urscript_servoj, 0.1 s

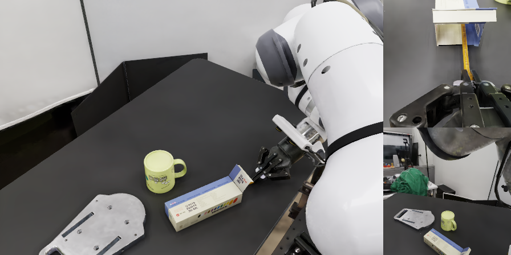R joints -40 72 -27 -92 69 93 8, 327 -330 17, 38 75 -54, 89 -45 -1, 7. Camera 58 344 851, 45 -59 -67, -80 -60 0
servoj([-0.7049, 1.2622, -0.4774, -1.6037, 1.2081, 1.6192, 0.1377])
rq_move(235)

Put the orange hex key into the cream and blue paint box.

servoj([-0.6685, 1.2040, -0.4659, -1.7015, 1.2323, 1.6212, 0.1156])
rq_move(254)
